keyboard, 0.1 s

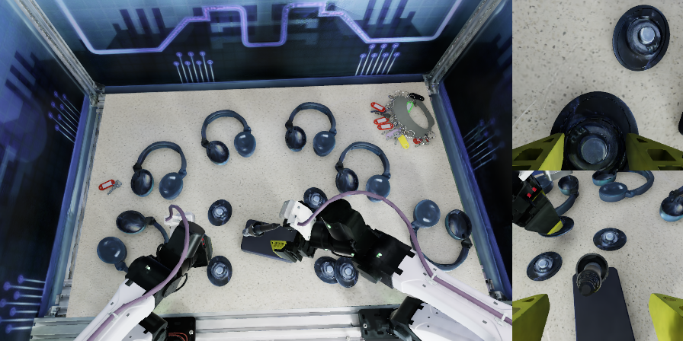R 50 749 179, -78 56 28, 37 6 93, 70. L -169 853 160, 8 89 44, 98 -15 12, 43. Camera 917, -1 92 40, 100 1 0

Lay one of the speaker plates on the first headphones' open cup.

R> a2 w2 x26 L> a7 r1 w3 x24
